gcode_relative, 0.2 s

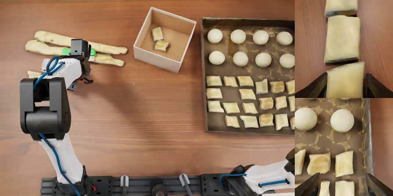R 315 -527 125, 64 -1 -77, -2 -100 0, 51. L 395 357 15, 11 63 -77, 98 -19 -1, 40. Camera 38 27 919, 29 0 -96, -2 -100 -1

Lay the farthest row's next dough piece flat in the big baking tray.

T1 G91 G1 X0.0 Y0.0 Z0.0 A0.0 B0.0 C0.0 S52.7
T2 G91 G1 X0.0 Y0.4 Z-0.3 A0.2 B0.1 C0.0 S35.2
